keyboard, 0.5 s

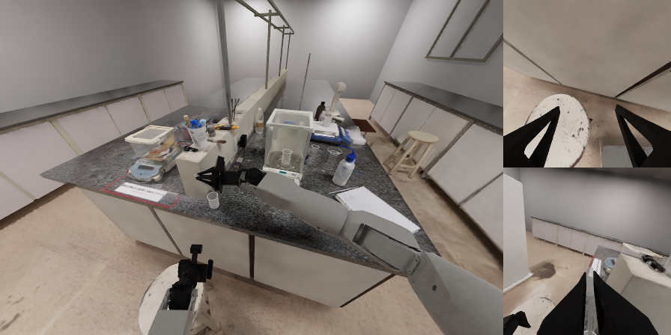R -202 386 438, -100 -6 0, 2 -25 97, 11. L -236 755 277, -7 70 71, 100 10 0, 89. Base. Camera 611, 0 61 79, 100 0 0

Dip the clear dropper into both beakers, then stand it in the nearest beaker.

R> a14 s2 i1 q1 j5 x11
